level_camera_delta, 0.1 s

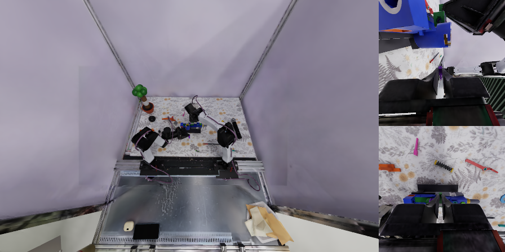R 35 850 549, -1 84 55, 100 3 -2, 9. L -12 875 418, 91 17 39, 20 -98 -5, 9. Camera 972, 0 87 50, 100 0 0

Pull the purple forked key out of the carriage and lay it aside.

R494510497498501498491 L500500500500500500491
